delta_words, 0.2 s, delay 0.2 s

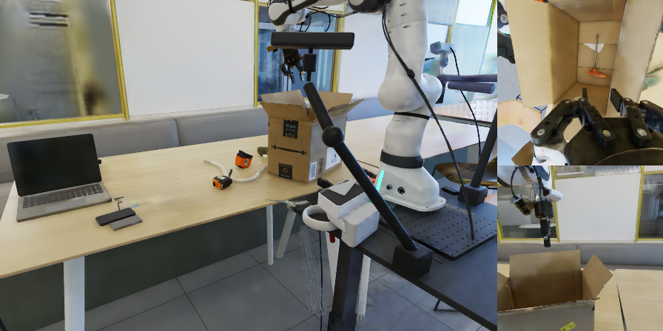R 224 87 1448, 27 94 -20, -75 33 57, 40. Camera 496, 0 33 95, 100 0 0

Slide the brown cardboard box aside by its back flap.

R left 57 down 6 away 32 tipright 7 close 1
